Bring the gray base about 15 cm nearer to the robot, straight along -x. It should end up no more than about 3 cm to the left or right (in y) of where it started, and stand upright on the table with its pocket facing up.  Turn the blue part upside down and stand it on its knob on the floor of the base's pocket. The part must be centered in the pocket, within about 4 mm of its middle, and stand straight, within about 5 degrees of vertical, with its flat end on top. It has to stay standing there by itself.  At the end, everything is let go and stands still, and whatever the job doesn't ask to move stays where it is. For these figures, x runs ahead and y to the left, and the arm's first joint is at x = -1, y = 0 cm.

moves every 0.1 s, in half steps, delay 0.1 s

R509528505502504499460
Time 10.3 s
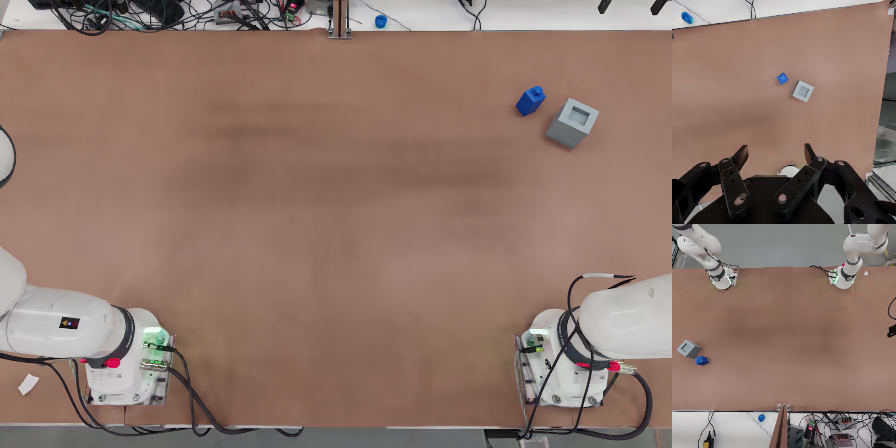C570 R633646406506599486599493490086e633596299

R518556512503508501460
R524574516504510500462
R515544509503506501473
R510538504503506501482
R515548509504508500492
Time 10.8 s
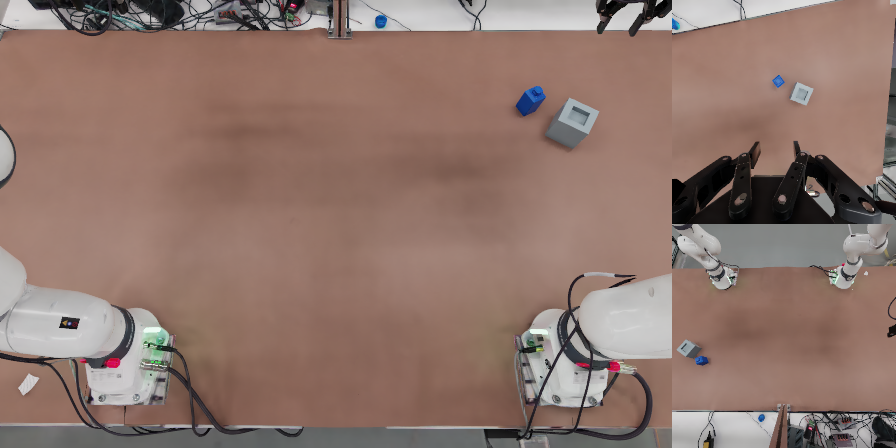C570 R638658408505599487598493483050e634596299

R523572514504508500500
R513548510503506501500
R510540509503506501500
R515548511504508500500
R523572514504510500500
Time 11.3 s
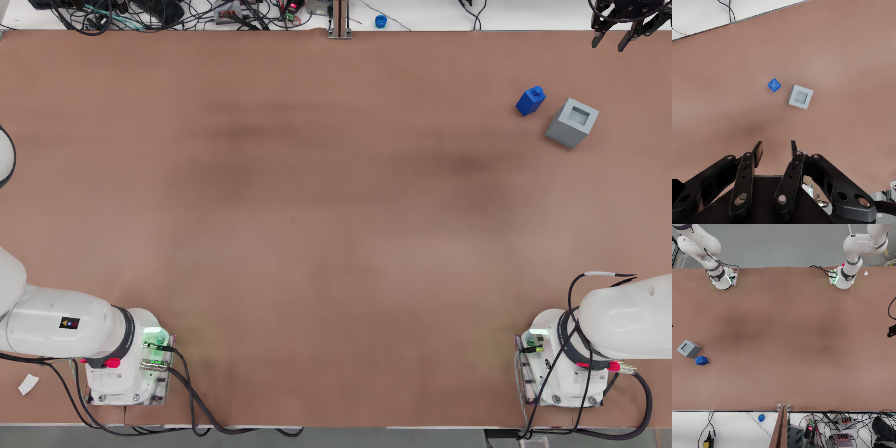C570 R642671411504599489597494476046e635596299

R514548512503506501500
R511540511503506501500
R514548512503508501500
R521572515504510500500
R514550513503506501500
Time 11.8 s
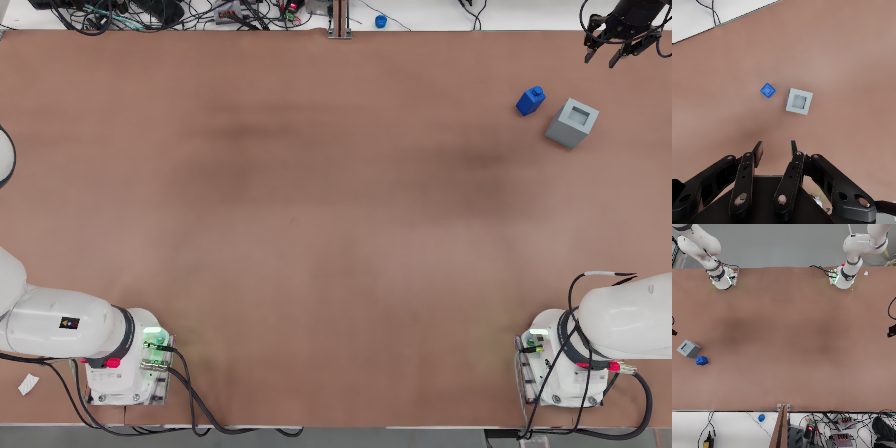C570 R647686414503600491595495469046e636597302

R511538511503504501500
R515546511503508501500
R524570516504510500500
R514550512504506500500
R511538511504506500500
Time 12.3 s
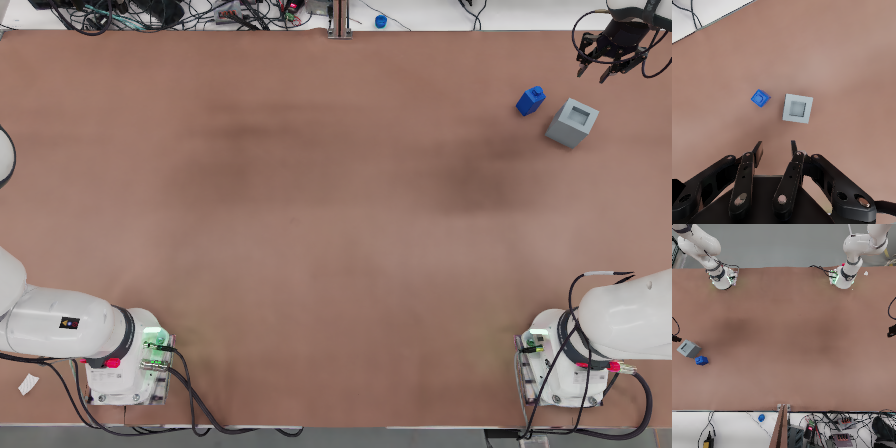C570 R652701417502600494593496462046e638600307

R514546512503508501500
R523572514503508501500
R514550513503506501500
R511538511504506500500
R514544512504508500500
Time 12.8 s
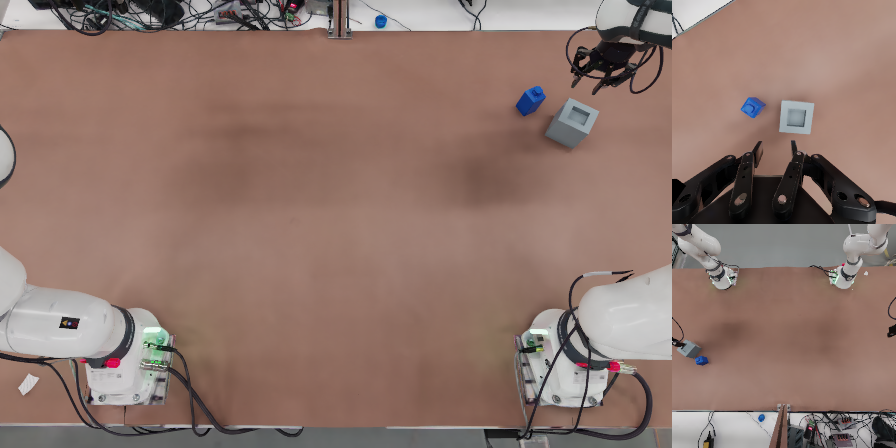C570 R656714420501600496590497456046e639603312

R521568513504510500500
R516552513503506501500
R508530509503504501500
R508522508503504501500
R510532509502504499500
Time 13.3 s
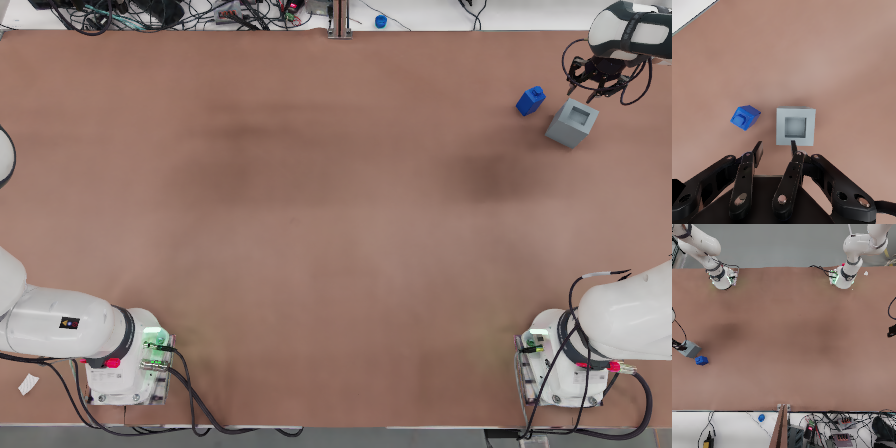C570 R660725422500600498587499451046e640606317

R509532507502504499500
R505518507
R504512505501502502500
R504514505
R505514507503502501500
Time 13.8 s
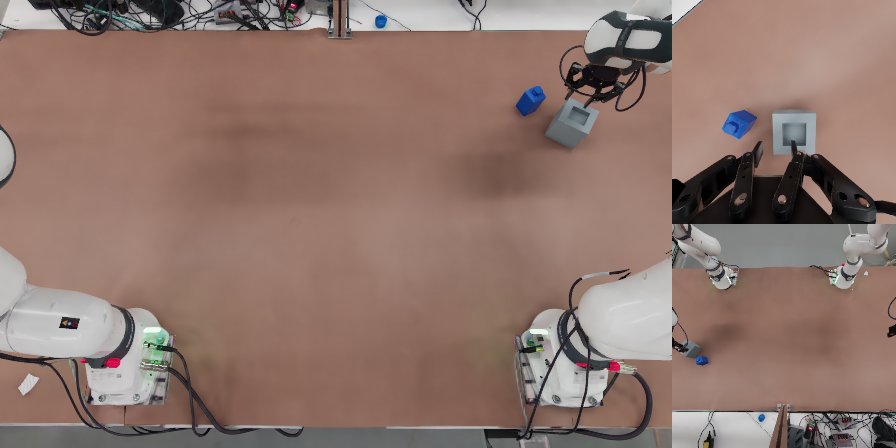C570 R662731423500600499586499448046e641609320

R505514507
R502514504
R502510504
R500502504
R499498503
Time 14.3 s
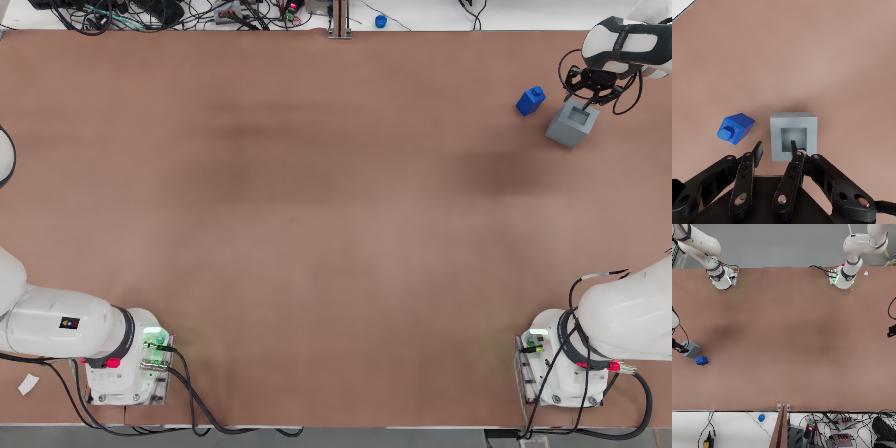C570 R663734424500600500585500447046e642610322

hold
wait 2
R497514499
R496526500
R496532502500502500500
R497526503
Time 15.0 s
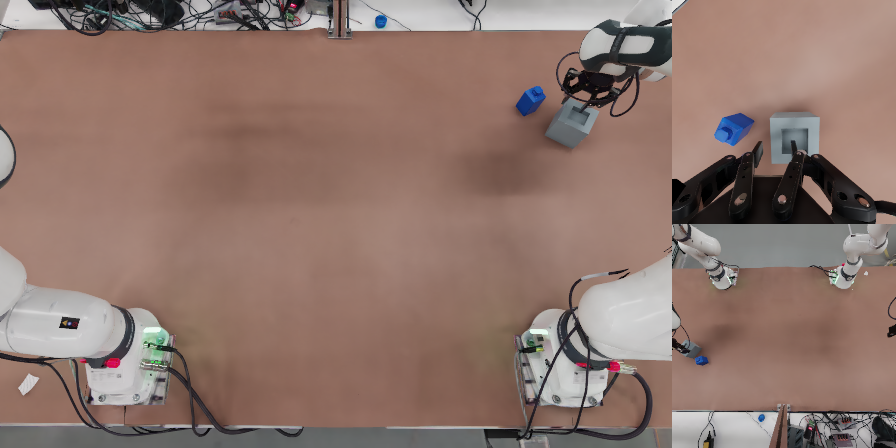C570 R662738424500600500585500447046e642611323

R497516503
R497514503
R497514503
R497516503
R497514503
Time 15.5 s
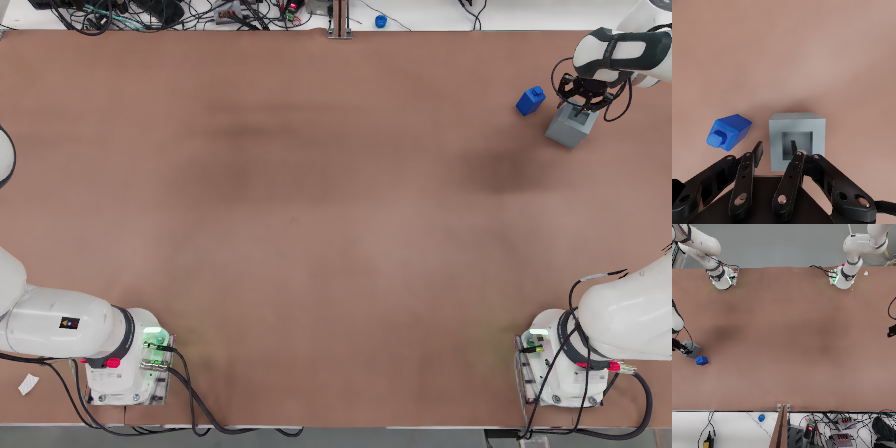C570 R662742424500600500585500447046e642613325

R497510503
R499504503
hold
hold
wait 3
R500500500500500500460
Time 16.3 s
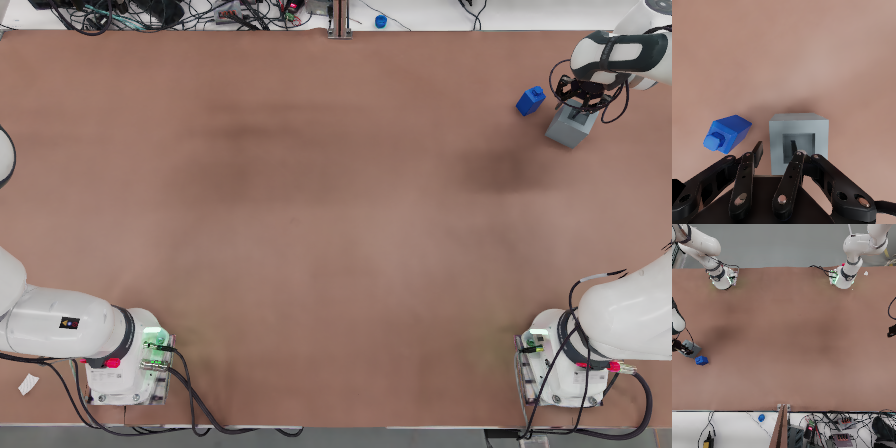C570 R661744424500600500585500447046e642614326

R500500500500500500460
R500500500500500500460
R500500500500500500467
R500500500500500500477
R500500500500500500480
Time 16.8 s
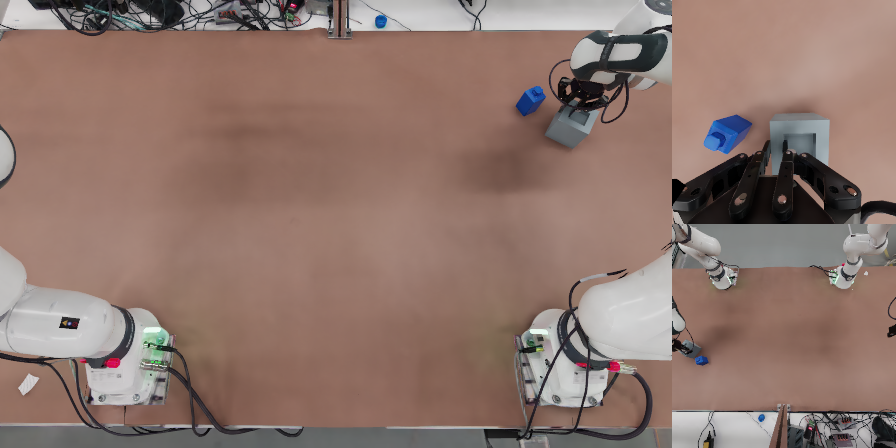C570 R661744424500600500585500447021e642613325

R501490471500500500480
R502480443500500500480
R501480447
R501488452
R501502445
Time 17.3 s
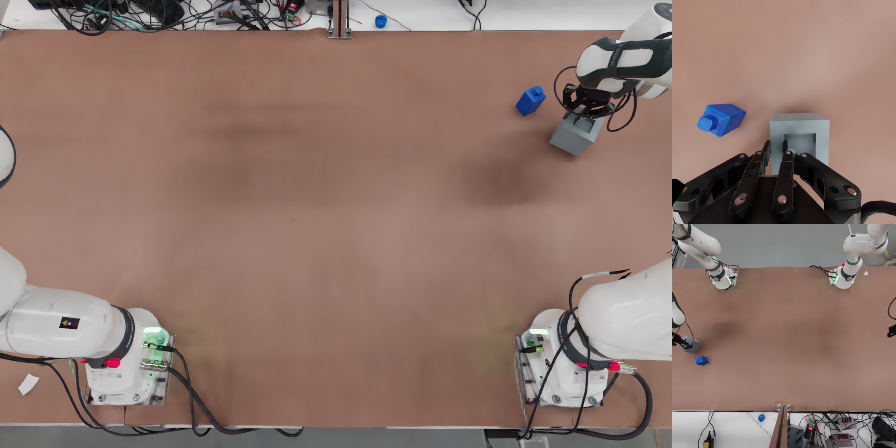C570 R661741416500600500584500446021e641608319

R502502423
R502492449
R502494454
R502502449
R502500438
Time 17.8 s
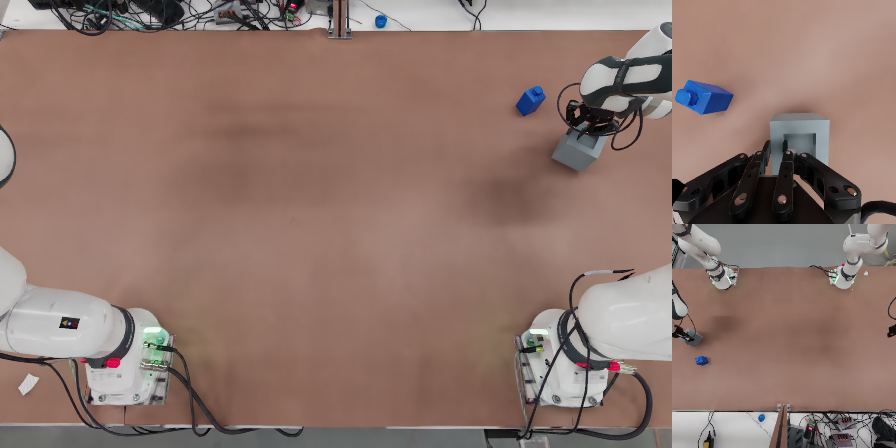C570 R662742402500600499584500446021e641603312

R501494452
R501496476
R502502480
R502504480
R502504475
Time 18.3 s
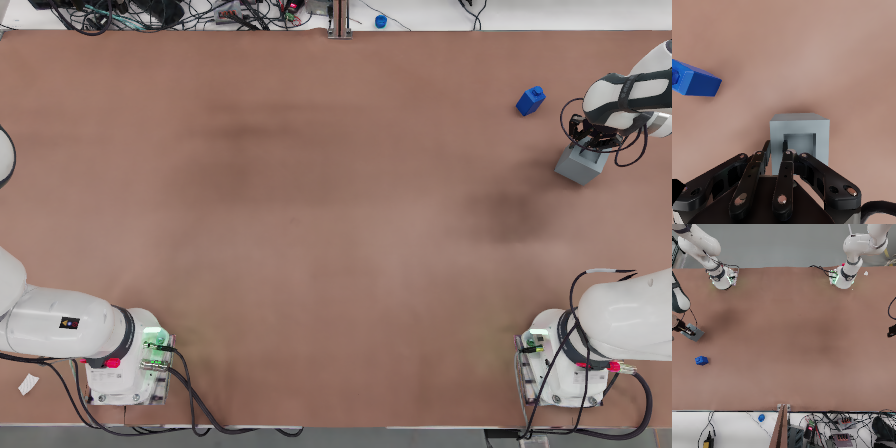C570 R662742393500600500584500446021e641600306

R500502480
R502502484
R501502487
R502502484
R502502484
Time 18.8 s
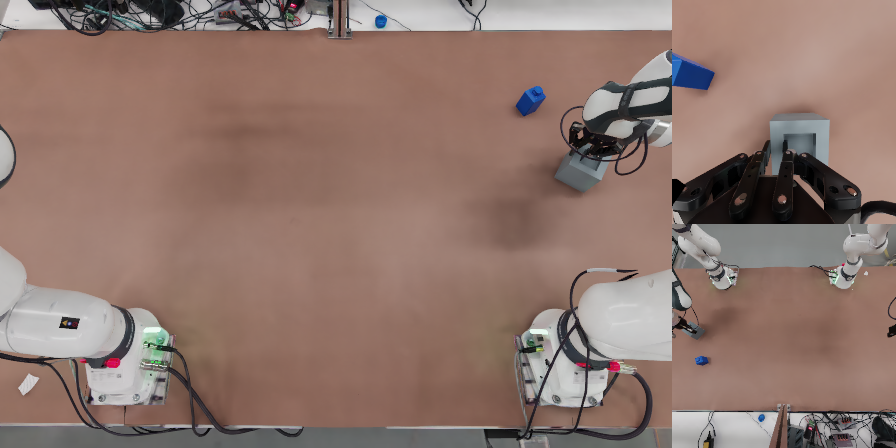C570 R662744388500600500584500447021e641599304

R501500487
R501500491
R501500493
R501500493
R501500493
R501500493
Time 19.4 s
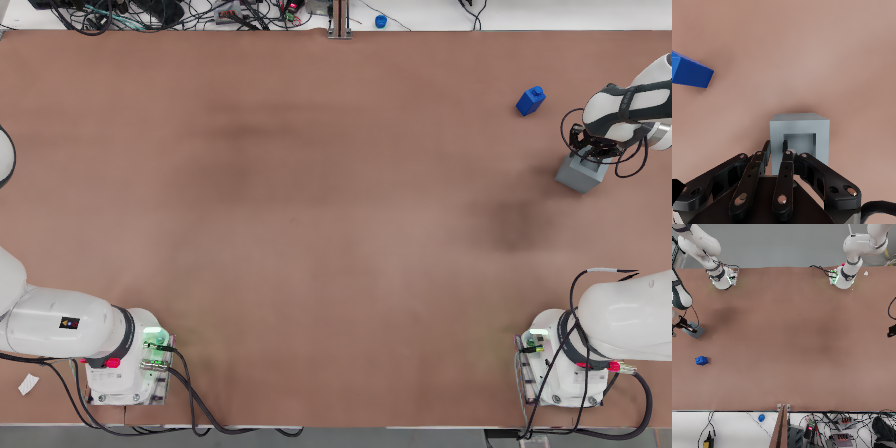C570 R662744387500600500585500447021e640598303

hold
hold
hold
hold
R500500500500500500540
R501500502500500500540
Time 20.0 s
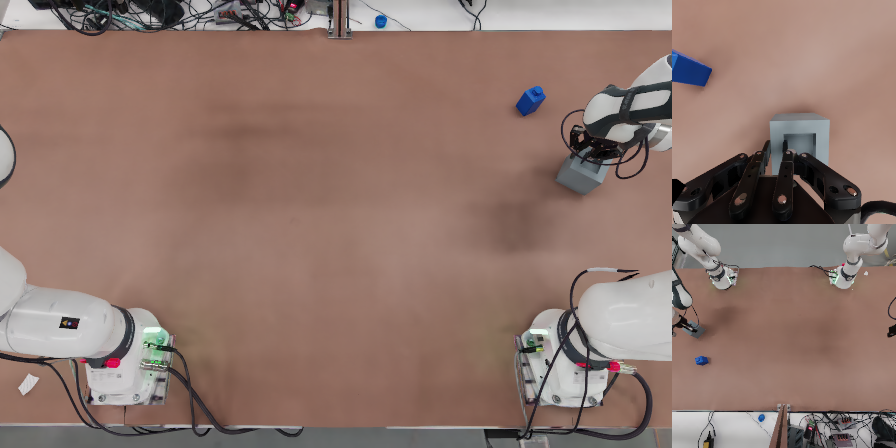C570 R662744386500600500585500447021e640598303

R501500502500500500540
R499498503500500500539
R498462505501500497530
R496426506503502497521
R483430522511508489512
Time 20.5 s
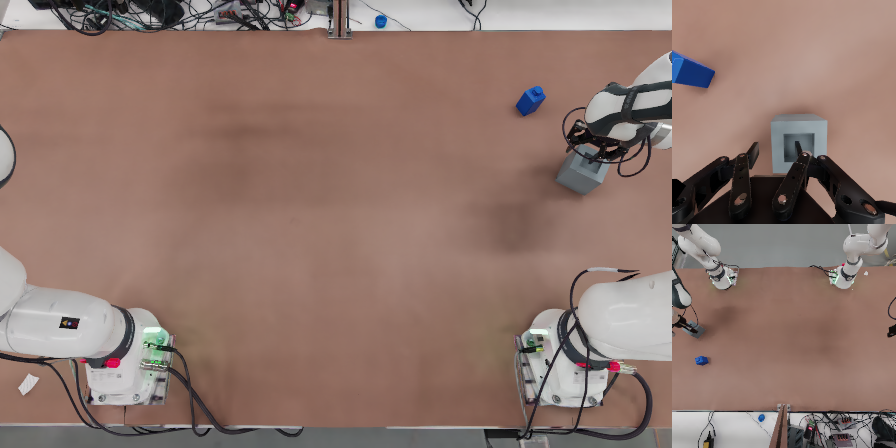C570 R662739387501600501585500447063e640597301

R475466539517512480500
R467508551521514474500
R470512552522516475500
R479506552522516475500
R475506554522514475500
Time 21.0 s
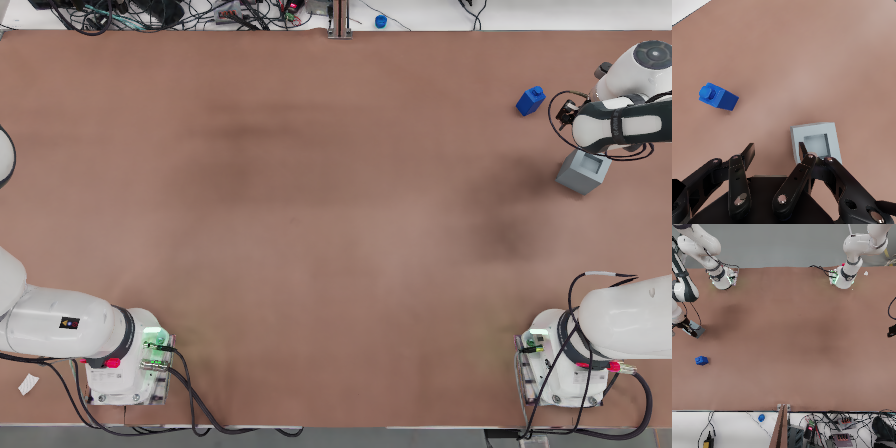C570 R655732398520597516577495437070e636596298

R471506556522514475500
R473506555522516475500
R475504554521516474500
R471504556521514474500
R471506556522514475500
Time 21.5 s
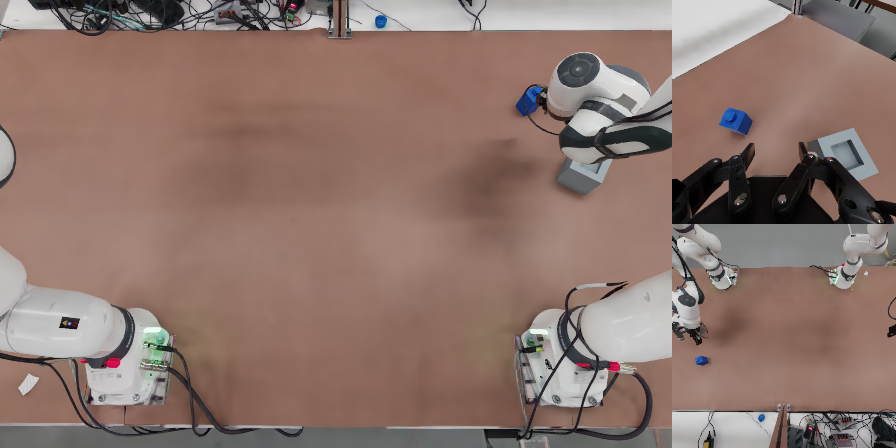C570 R648733411544585529566491425070e631600307

R473506555525514476500
R471506554522514475500
R468504553522514475500
R469506550521514478500
R477506542516512482500
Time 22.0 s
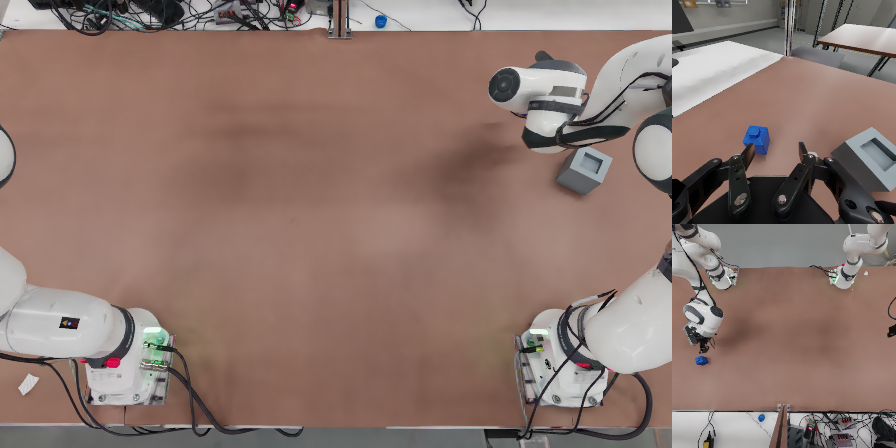C570 R641734425566565538554494416070e620607317

R484506533512510486500
R489502520508504492500
R489504511507504495500
R492504512507504495500
R488506518506504493500
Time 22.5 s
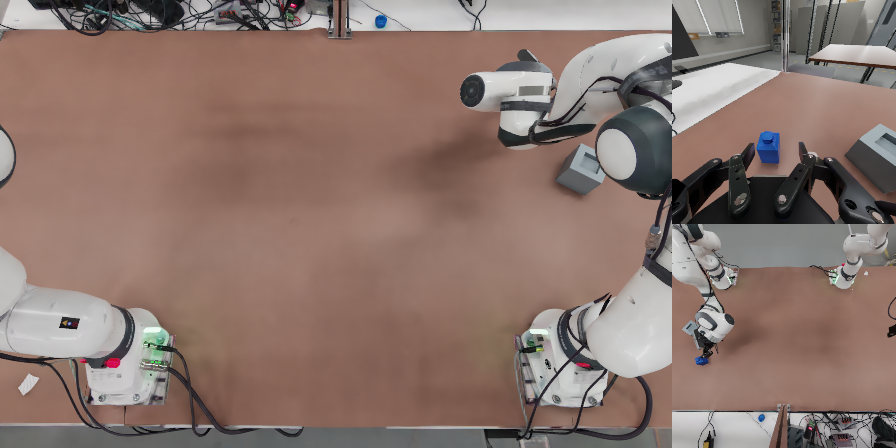C570 R638734431574555539548498412070e613614323

R487508516506504493500
R490504513506504493500
R490504513504504494500
R490506513504504494500
R492506508
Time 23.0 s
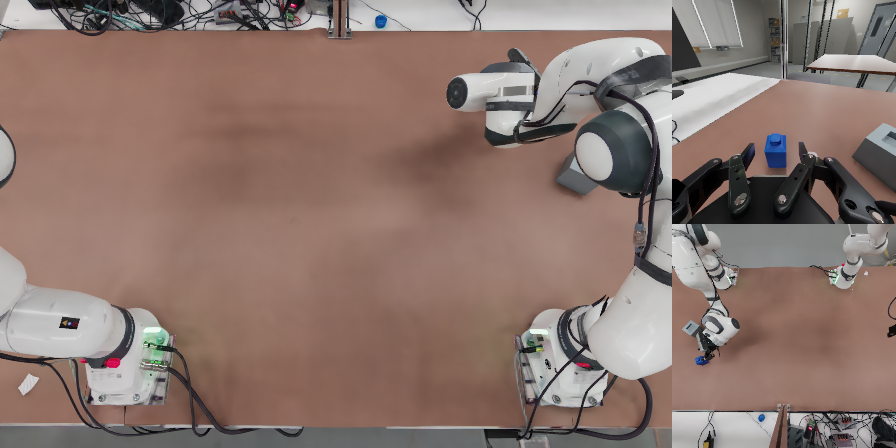C570 R636734435579548539544499410070e609618326

R494504502
R497502499
R497504499
R497504499
R497504499
hold
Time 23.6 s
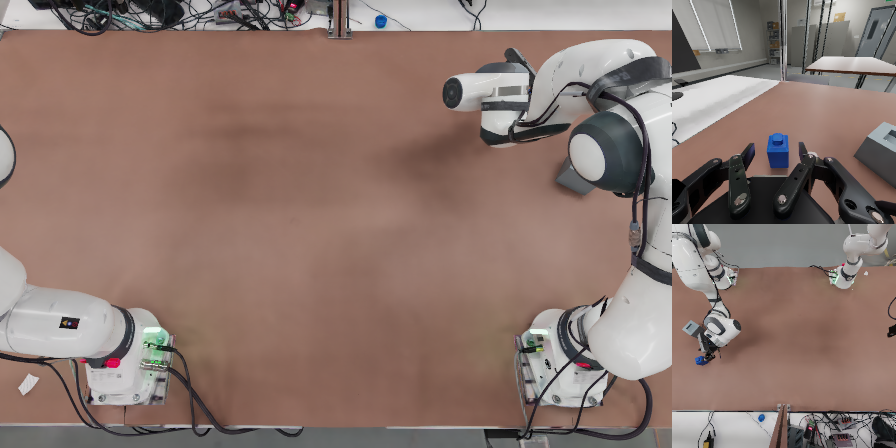C570 R635734436580547538544499410070e608620327

hold
hold
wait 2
R515524509
R529548518
R536558524
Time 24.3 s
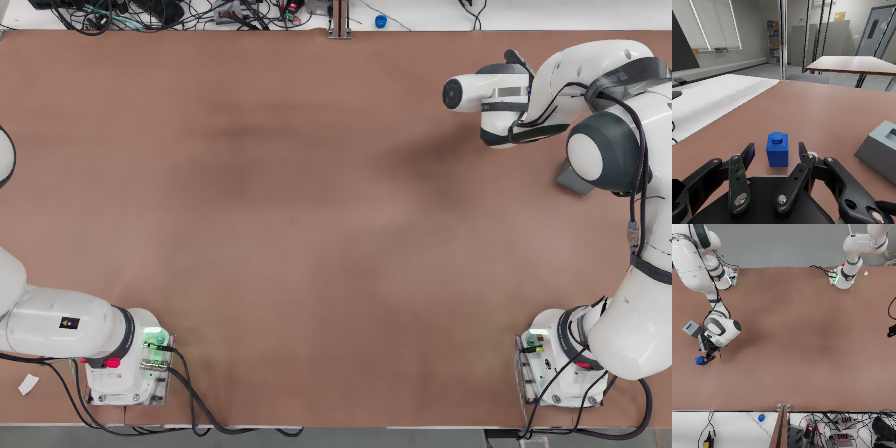C570 R637737436580547538543499410070e608621328

R520532517
R511516511
R510518509
R517526510
R514522513
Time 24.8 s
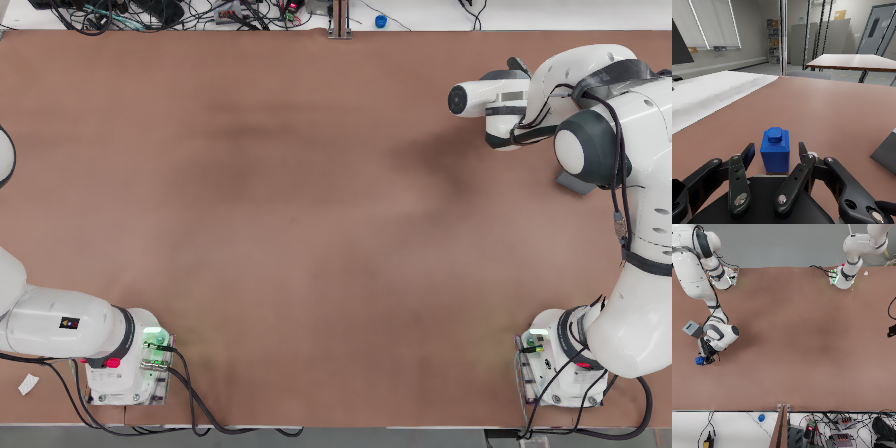C570 R642746439580547538543499410070e608628333

R510512509
R508510508
R509512505
R508512508
R508512508
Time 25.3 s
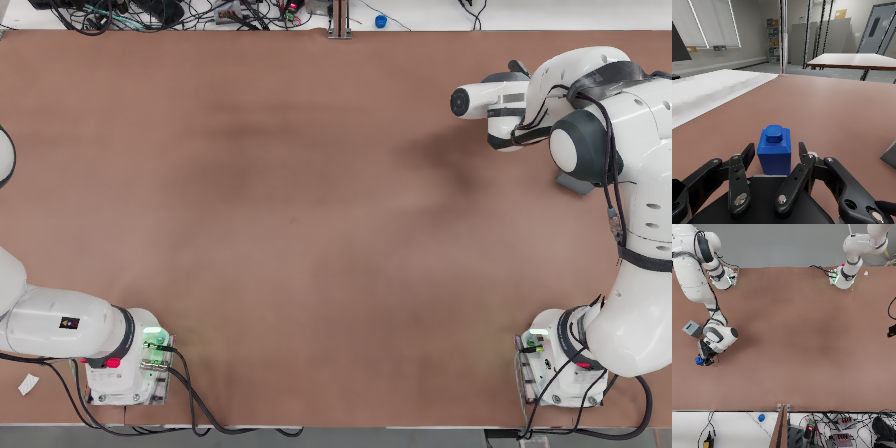C570 R645750441580547538543499410070e608631335

R507510506
R504504505
hold
hold
hold
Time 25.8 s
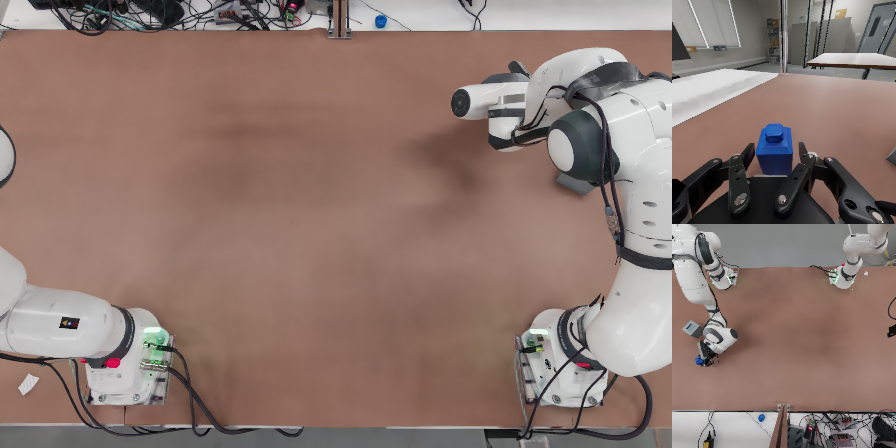C570 R645752442580547538544499410070e608633336

hold
R502500499502500499460
R502500499502500499460
R500500500500500500460
R500498500500500500460
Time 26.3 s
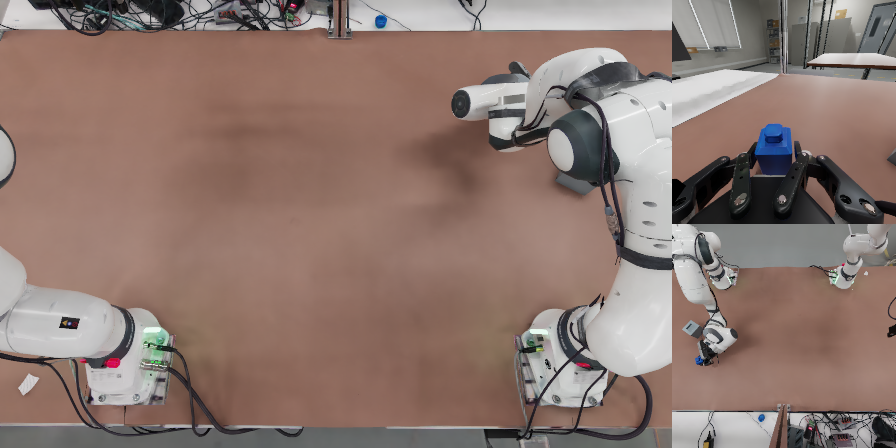C570 R646752442580547539544500410052e609633336

R500498500500500500460
R499498498500500500460
R499486498494500516460
R500472496487500530490
R504472494481500536490
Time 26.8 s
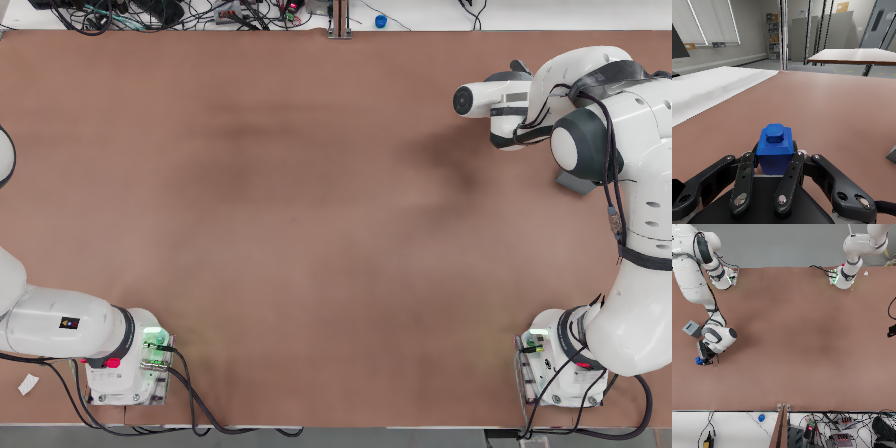C570 R645750442576553537544500410047e611631336

R505490491480500535490
R495510489482500534490
R497502493483500536490
R501498491483500536490
R501502491483500536490
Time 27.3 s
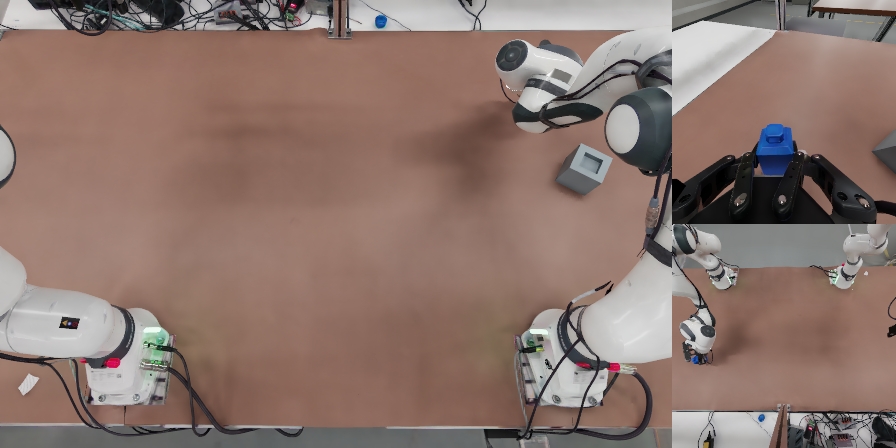C570 R646748440554580526544500410047e625621332

R496506491482500534490
R494504492483500536490
R498500494483500536490
R498502494483498536490
R498504494483498536490
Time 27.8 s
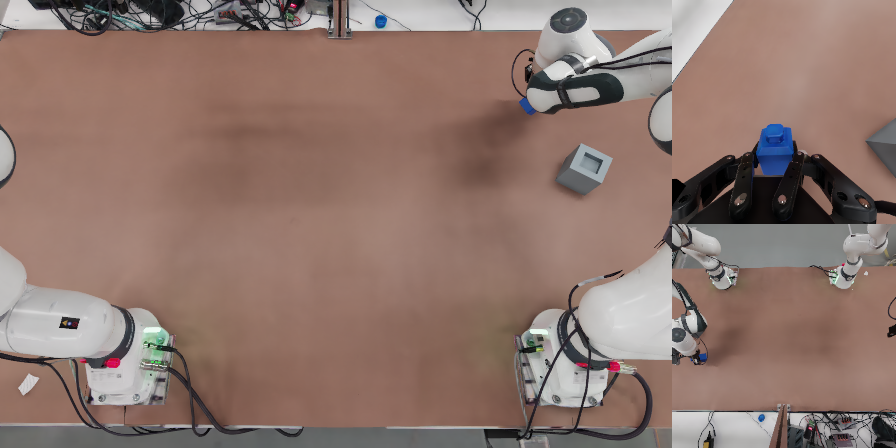C570 R646749438526596513543500410047e639620332

R494506496483500536490
R496506495483500536490
R496504495483498536490
R496504495483498536490
R497504497483500536490
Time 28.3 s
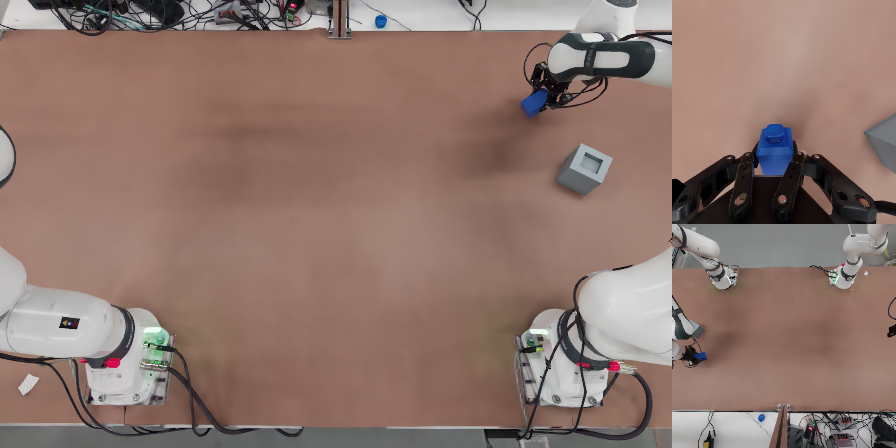C570 R646750436495600497543500410047e652625333

R495508498483500536490
R497512497483498536490
R497516499488498527490
R499516503493500518490
R494512502496500510490
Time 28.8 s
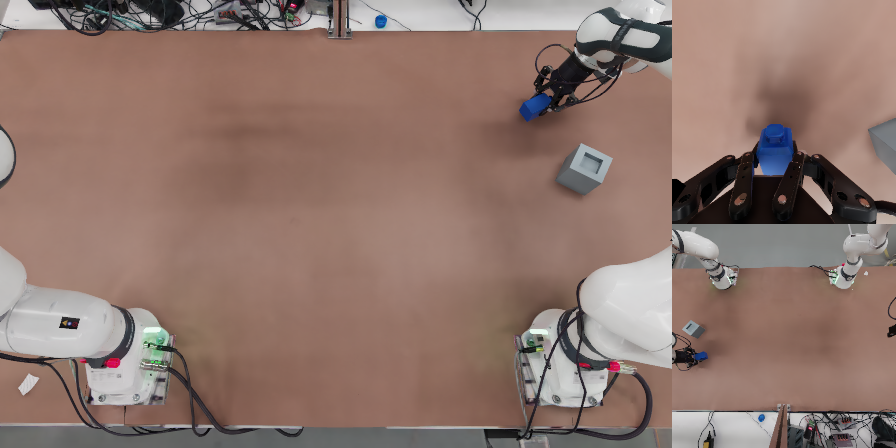C570 R645754434467593484544500410047e662637337

R496510502495500509490
R500510500495500509490
R500512500496500510490
R500512500496500510490
R500506500497500508490
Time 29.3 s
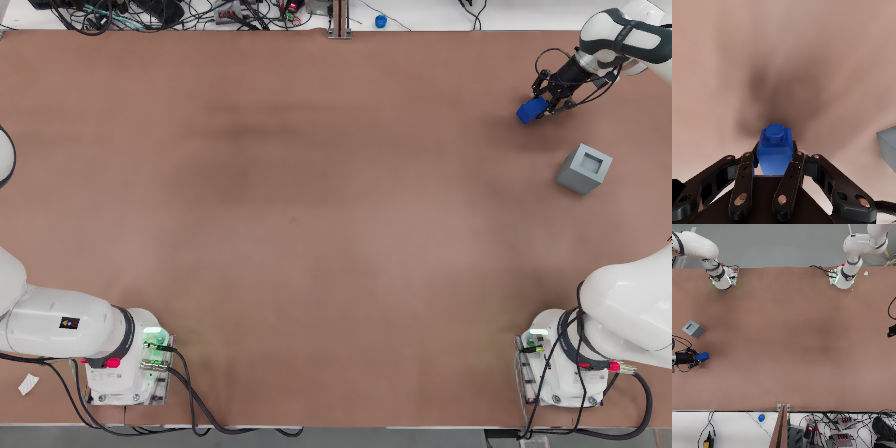C570 R645757434460589480543499410047e664643339

hold
hold
hold
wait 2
R500500500500500500517
R500500500500500500517
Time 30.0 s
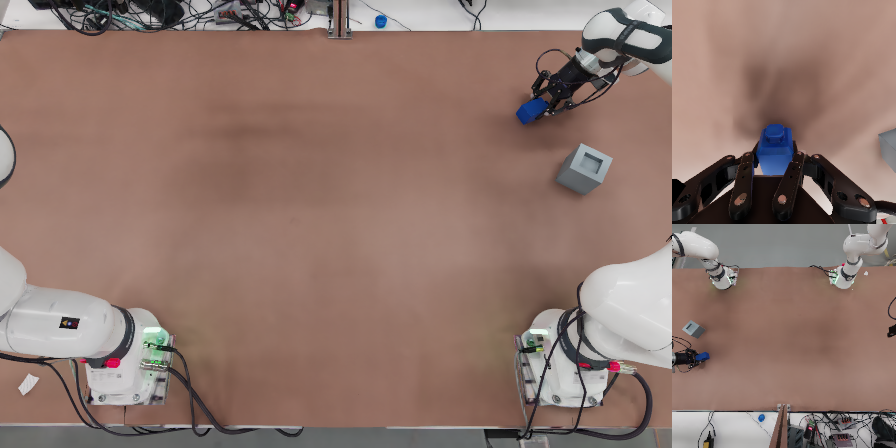C570 R645758434458588479543500410047e665645340

R500500500500500500517
R500500500500500500511
R503500501506500484500
R503500501513500470500
R497498497519500462500
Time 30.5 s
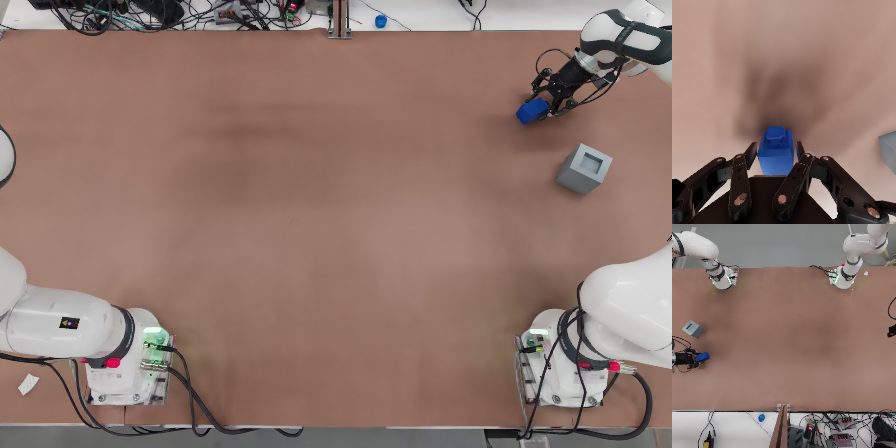C570 R646758435464591482544500410064e664643339

R498500494517500464500
R507504495516500467500
R506504498516502467500
R504500498517502464500
R503498497517500464500
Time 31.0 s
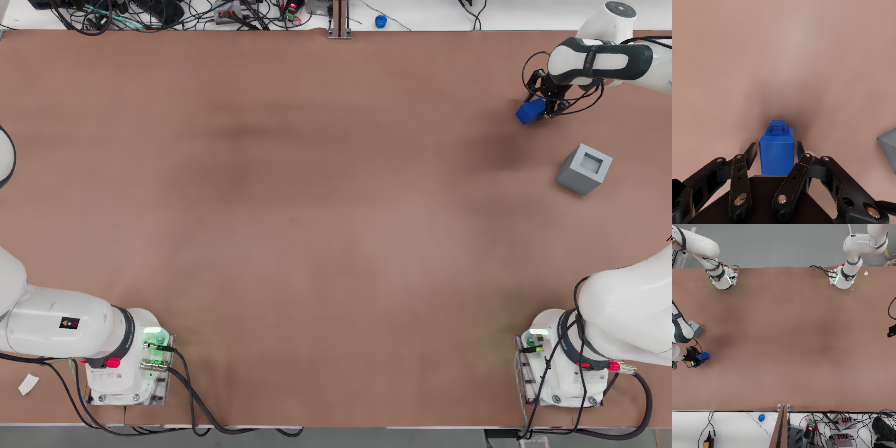C570 R645758435494600497544500410064e653628335

R506498498517500464500
R508498499517502464500
R506498499517502464500
R504498500517502464500
R507496501517502464500
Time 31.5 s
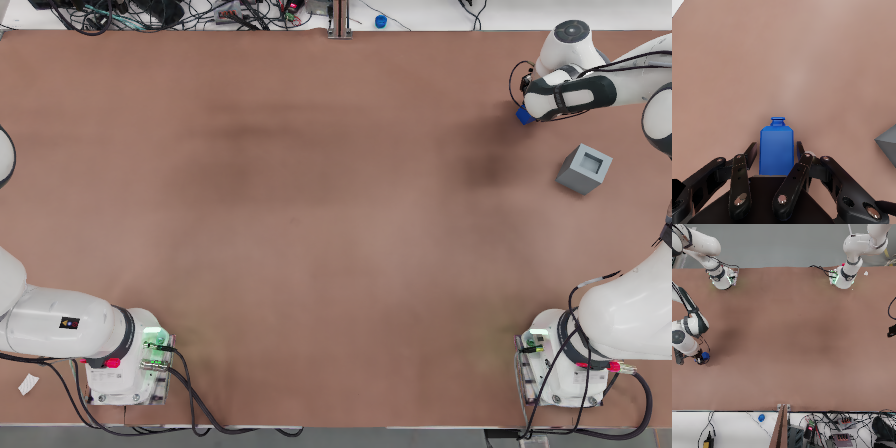C570 R646758435526596512544499410064e637623334

R507496501518500466500
R505494502518500466500
R507496501518500466500
R505496502511502480500
R503496501504502494500
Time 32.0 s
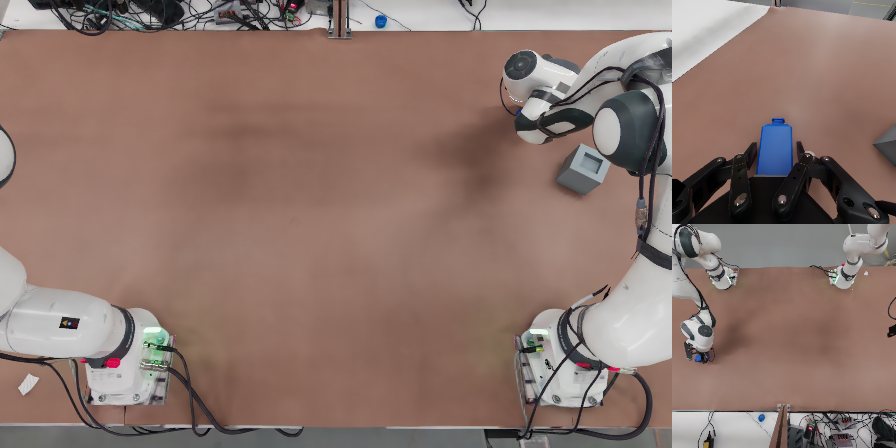C570 R646758435552582525544499410064e621623333

R510494504
R505496502
hold
hold
R503496501
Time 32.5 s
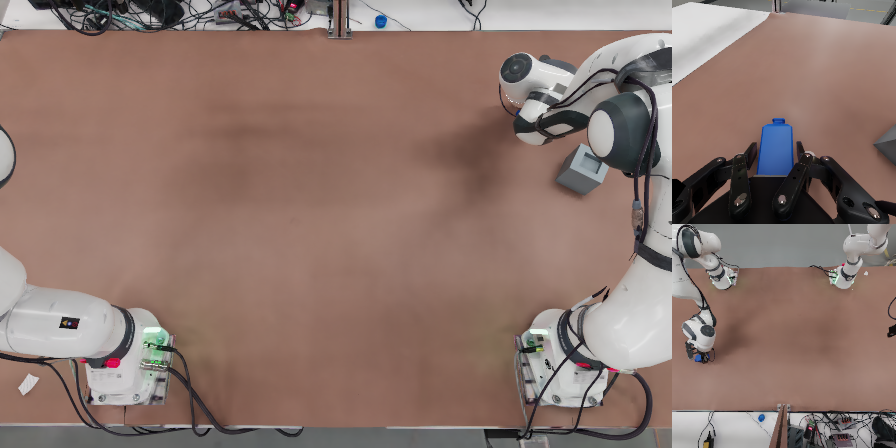C570 R647757435553581525544499410064e620624333

R502498499
hold
hold
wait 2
R500498500500500500460
R500498500500500500460
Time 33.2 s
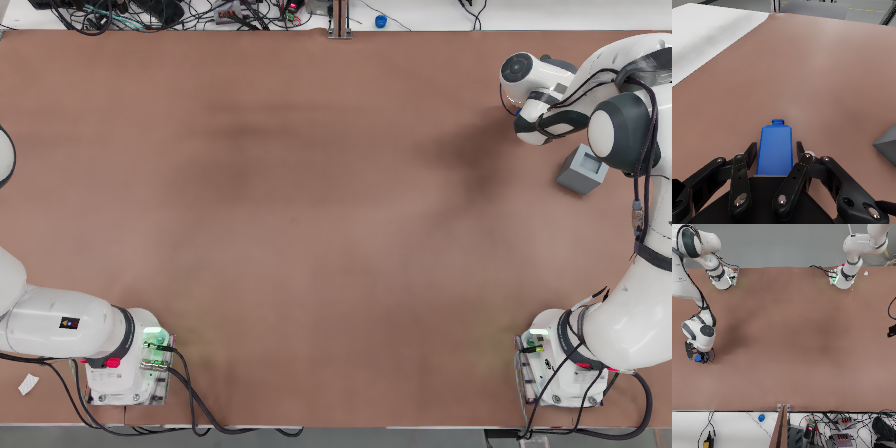C570 R647757435553581525543499410062e620624333

R500500500500500500460
R500500500500500500460
R500500500500500500460
R500500500500500500460
R503470492502506514460
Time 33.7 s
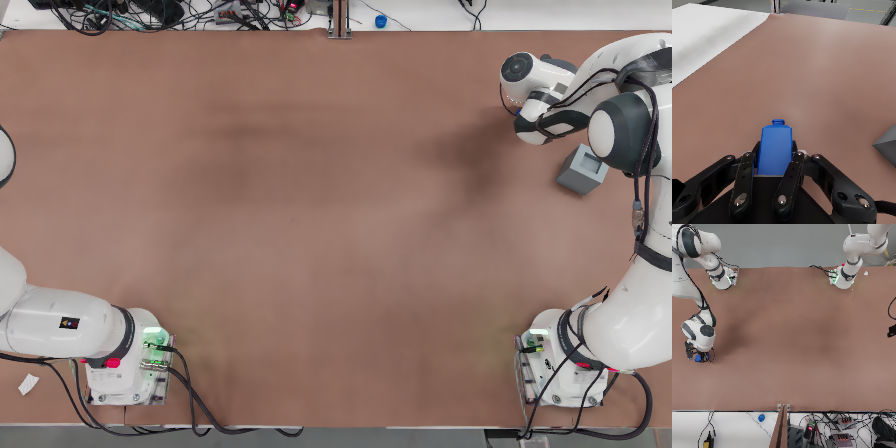C570 R647757435553581525543499410047e621622332

R505438485502514530490
R515428470502514536490
R519448457501514534490
R511474450501514534490
R513464453500514535490
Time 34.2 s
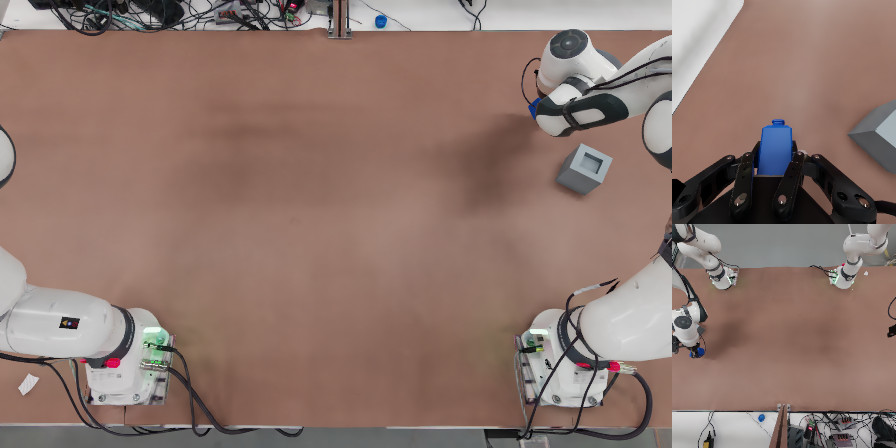C570 R650744428534591522530511405047e631611323

R517456454501514534490
R515458453501514534490
R515462453501514534490
R514460455502514536490
R516460456502514536490
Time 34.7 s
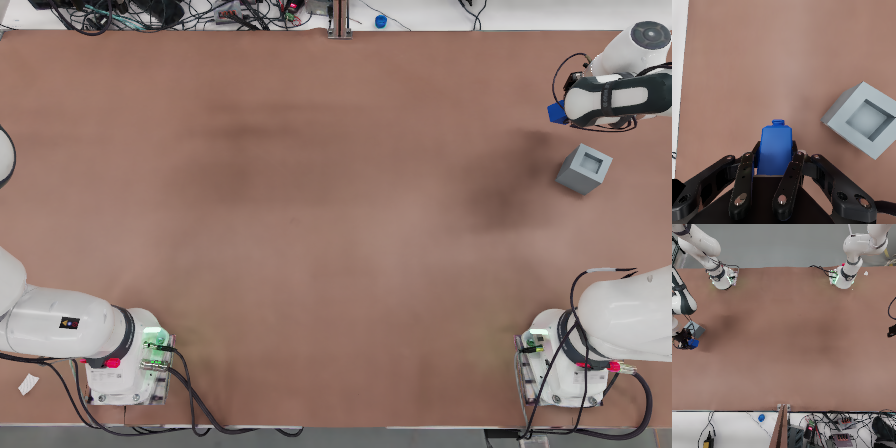C570 R655734416508598520510519402047e641601309

R514462455501514534490
R511468460503514533490
R510474463503514533490
R513484464503514533490
R514486466503514533490
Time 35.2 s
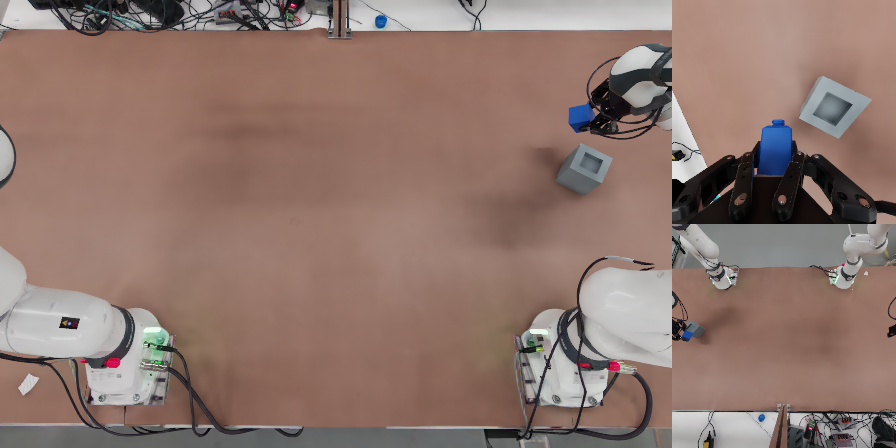C570 R659727405480595522489520403047e643596298

R512490467503514533490
R512492467503514533490
R513494470503516533490
R513494470503516533490
R512496471503514533490
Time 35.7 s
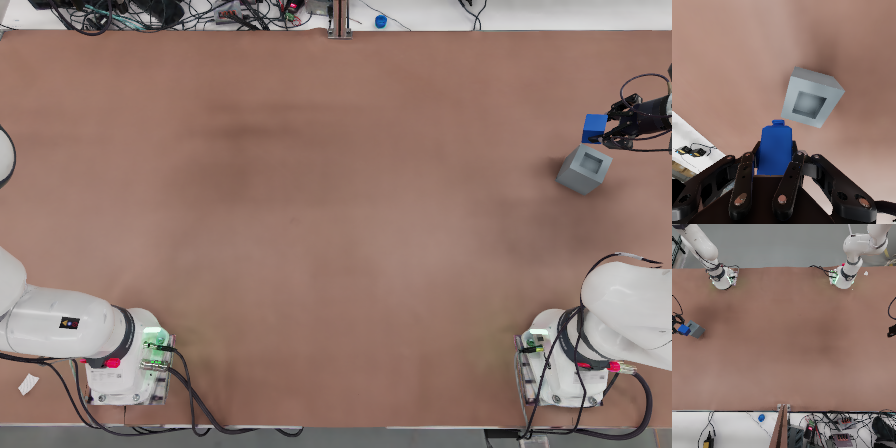C570 R663725396456585529468516406047e647596294

R513498470503514533490
R514502472503514532490
R513504475503512527490
R508502483502508519490
R508504488502506514490
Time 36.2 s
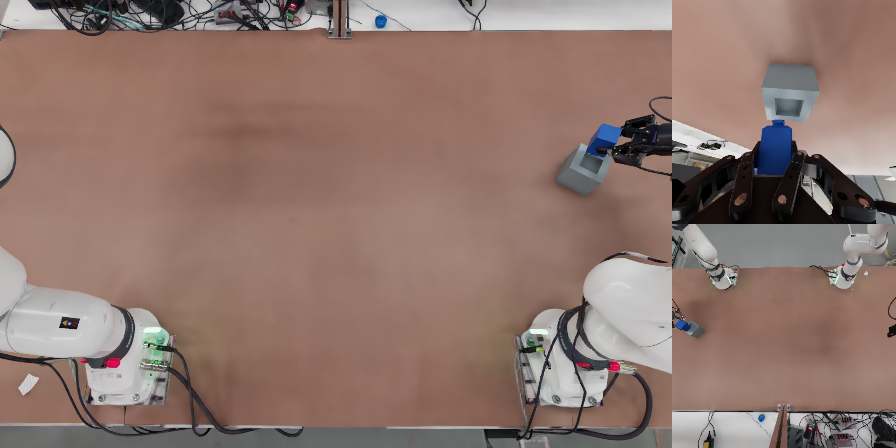C570 R666725388438569538453506412047e652597294

R505504491501504513490
R506506489502504510490
R507506491502504510490
R505504491502504510490
R507506491502504510490
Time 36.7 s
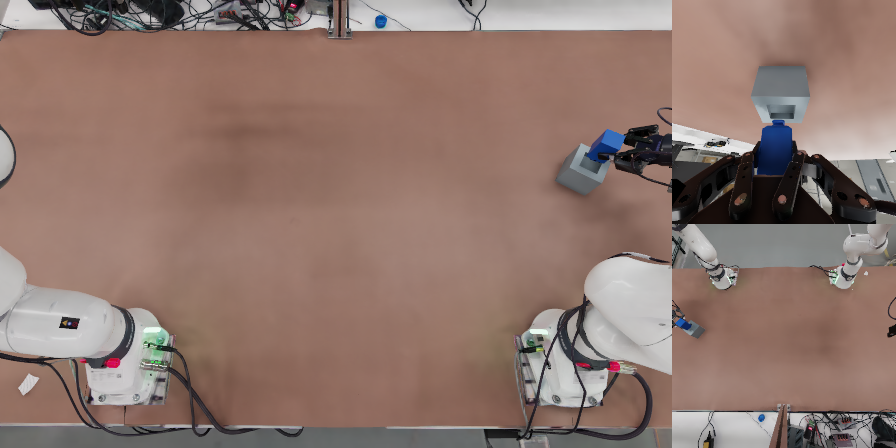C570 R667727385433562541448502414047e656598295

R508506492501504506490
R504500498
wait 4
R501508502
R500518500
R500516500
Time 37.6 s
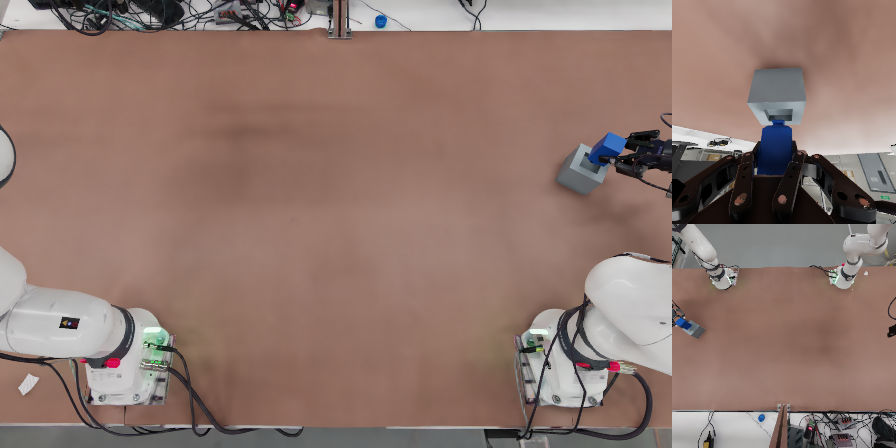C570 R668728383432559543447500415047e658599296

R502514504
R502512504
R501518502
R501520502
R502516504
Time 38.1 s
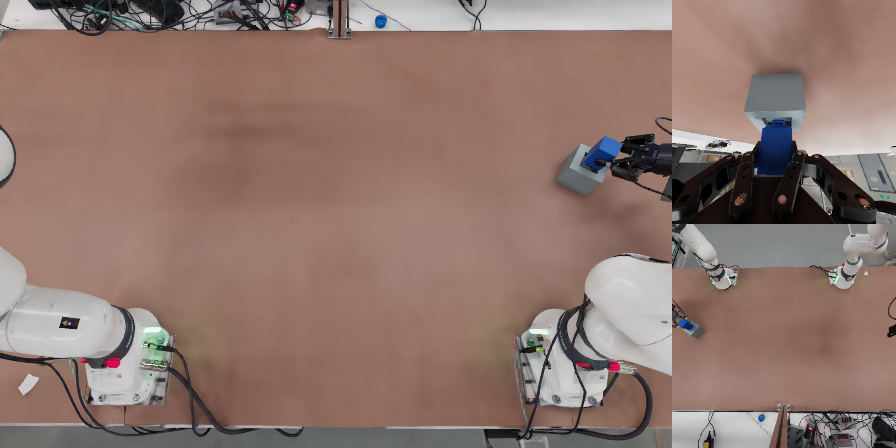C570 R668732383432559543447500415047e660600298

R502516504
R501512502
R503506501
hold
hold
